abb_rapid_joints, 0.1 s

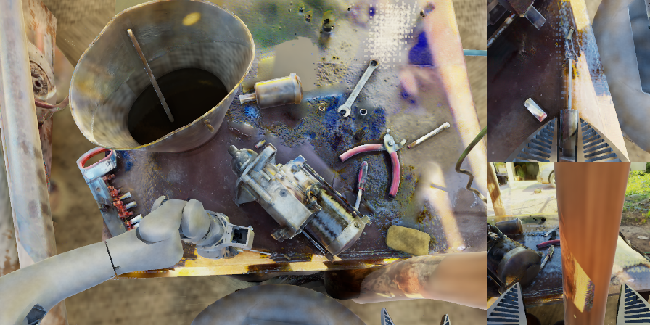R joints -142 4 7 -161 6 1 7, 288 -251 143, 94 2 -35, 1 -100 -3, 119. L joints -43 68 110 -127 -30 45 -49, 414 156 25, 1 -26 -96, -100 7 -3, 22. Camera 257 89 1132, 32 6 -94, 11 -99 -2
T_ROB_R: MoveAbsJ [-142.3,4.3,7.0,-160.5,6.4,1.0,7.4], vmax, fine, tool0;
T_ROB_R: g_MoveTo 118.9;
T_ROB_L: MoveAbsJ [-43.5,68.0,110.1,-127.2,-29.9,45.1,-49.1], vmax, fine, tool0;
T_ROB_L: g_MoveTo 21.5;

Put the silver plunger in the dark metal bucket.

T_ROB_L: MoveAbsJ [-45.9,69.5,109.2,-127.0,-30.9,47.5,-51.8], vmax, fine, tool0;
T_ROB_L: g_MoveTo 0.0;
